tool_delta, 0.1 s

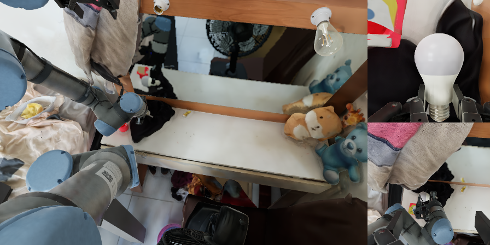R -228 302 559, 7 89 45, 99 -3 -10, 88. L -209 845 652, -5 86 51, 14 -50 85, 35. Camera 913, -1 82 57, 100 1 0

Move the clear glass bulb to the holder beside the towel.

L501505485500500500465
